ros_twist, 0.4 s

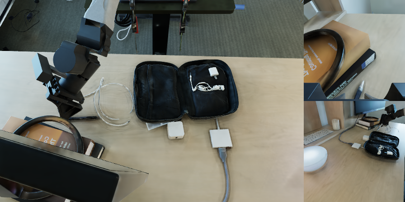R 633 -306 28, 56 -67 -49, -82 -50 -27, 36. Camera 862 -41 565, -46 0 -89, -1 100 0

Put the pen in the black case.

twist: {linear: {x: -0.001, y: -0.001, z: -0.018}, angular: {x: 0.01, y: -0.01, z: -0.02}}
gripper: {position: 0.038}
